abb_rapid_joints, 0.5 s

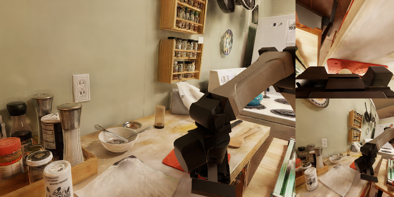R joints 62 137 104 -78 26 -51, 257 261 29, 24 -48 -84, 88 47 -2, 44. Camera 59 759 336, 66 -71 -23, -73 -68 3
MoveAbsJ [62.2,136.5,104.2,-78.4,26.2,-51.5], vmax, fine, tool0;
g_MoveTo 44.2;

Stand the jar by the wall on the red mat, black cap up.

MoveAbsJ [62.2,136.0,104.0,-77.8,26.7,-51.7], vmax, fine, tool0;
g_MoveTo 4.6;
